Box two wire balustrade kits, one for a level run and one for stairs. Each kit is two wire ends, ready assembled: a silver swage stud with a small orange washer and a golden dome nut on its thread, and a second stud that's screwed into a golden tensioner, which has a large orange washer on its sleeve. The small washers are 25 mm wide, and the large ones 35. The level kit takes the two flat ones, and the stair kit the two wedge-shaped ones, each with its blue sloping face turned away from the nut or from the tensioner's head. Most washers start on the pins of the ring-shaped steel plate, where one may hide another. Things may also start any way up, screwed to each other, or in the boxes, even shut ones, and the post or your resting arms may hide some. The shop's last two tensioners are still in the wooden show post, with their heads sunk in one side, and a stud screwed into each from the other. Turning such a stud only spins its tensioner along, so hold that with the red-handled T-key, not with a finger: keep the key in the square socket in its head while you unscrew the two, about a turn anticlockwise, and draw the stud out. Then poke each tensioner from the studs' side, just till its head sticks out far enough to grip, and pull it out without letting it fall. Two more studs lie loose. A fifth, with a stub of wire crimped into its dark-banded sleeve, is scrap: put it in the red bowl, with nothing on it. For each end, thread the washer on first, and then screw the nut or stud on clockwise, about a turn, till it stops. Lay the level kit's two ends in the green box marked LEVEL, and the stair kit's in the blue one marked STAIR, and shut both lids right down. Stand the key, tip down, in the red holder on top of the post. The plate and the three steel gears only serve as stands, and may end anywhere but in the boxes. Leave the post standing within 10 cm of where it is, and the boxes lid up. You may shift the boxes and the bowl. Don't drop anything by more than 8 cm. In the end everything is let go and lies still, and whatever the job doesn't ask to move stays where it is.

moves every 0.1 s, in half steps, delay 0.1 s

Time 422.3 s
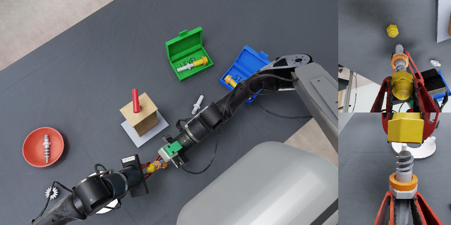C574 R491711264428544445439500579013 L488697262544585529472482594024

L500506500
L500502500
hold
hold
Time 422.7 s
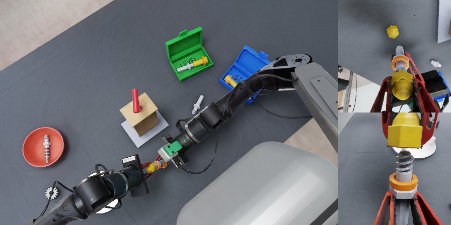C574 R491711264428544445439500579013 L488698262544585529472482594024

L502502501
L503506502
L504508501
L506508502
L505508504
L505510504
